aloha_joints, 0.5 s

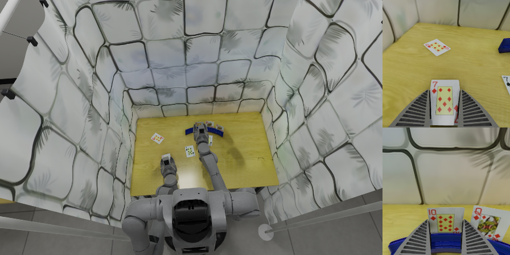R joints -74 3 -17 -109 6 -44 -21, 639 -87 73, 87 2 -49, 2 -100 -1, 60. L joints 107 1 20 -140 -15 51 41, 404 160 38, 72 16 -67, 22 -98 0, 53. Camera -147 -12 1447, 49 -1 -87, -6 -100 -3
[1.869, 0.011, 0.356, -2.449, -0.262, 0.882, 0.722, 0.44, -1.298, 0.060, -0.303, -1.896, 0.108, -0.759, -0.364, 0.50]

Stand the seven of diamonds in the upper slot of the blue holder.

[1.869, 0.011, 0.356, -2.449, -0.262, 0.882, 0.722, 0.38, -1.295, 0.057, -0.311, -1.895, 0.106, -0.764, -0.370, 0.60]
